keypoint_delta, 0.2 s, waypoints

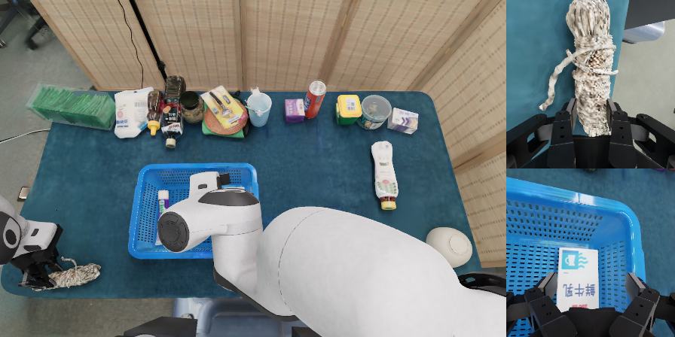R -55 746 213, 24 87 43, 96 -28 3, 80. L -554 813 10, 7 89 -45, 14 -45 -88, 33. Camera 850, 0 93 38, 100 0 0

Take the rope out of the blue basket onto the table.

R501500500493501499502500500 L501499500504489476497512520
